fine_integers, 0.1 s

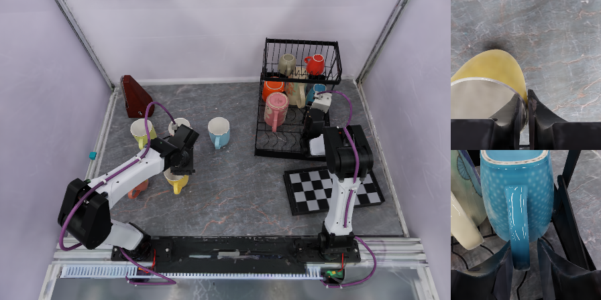R 532 -333 61, 92 -33 -19, -34 -94 0, 27. L 253 161 94, 39 -1 -92, -1 -100 1, 7. Camera -154 -20 965, 49 5 -87, 1 -100 -5
53191,-33297,6150,22369,-3918,18433,2720,25327,16127,9403,30701,-52,6159,680

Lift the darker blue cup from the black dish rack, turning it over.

53430,-33168,7019,22074,-3749,18740,0,24984,16215,8148,30752,-177,5771,3638
